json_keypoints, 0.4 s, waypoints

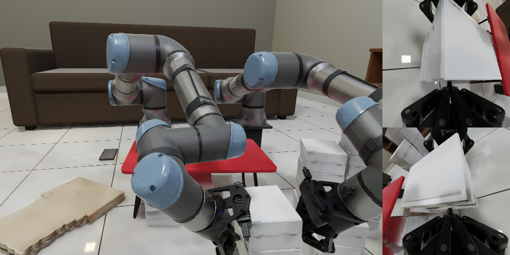R 741 -55 164, -38 57 -73, 87 -6 -50, 0. L 751 83 170, -48 -35 -80, -87 5 50, 1. Camera 1203 -216 569, -95 12 -28, 12 99 1
{"right": {"points": [786.7, -122.9, 251.9, 732.3, -54.3, 169.2, 749.8, -55.5, 159.2]}, "left": {"points": [808.9, 124.5, 266.7, 741.9, 83.6, 175.4, 759.7, 82.5, 165.1]}}

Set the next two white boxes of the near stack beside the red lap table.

{"right": {"points": [785.1, -118.6, 217.3, 731.0, -49.2, 135.0, 749.0, -50.6, 124.7]}, "left": {"points": [808.5, 123.0, 229.7, 741.4, 81.6, 138.7, 759.0, 80.6, 128.5]}}
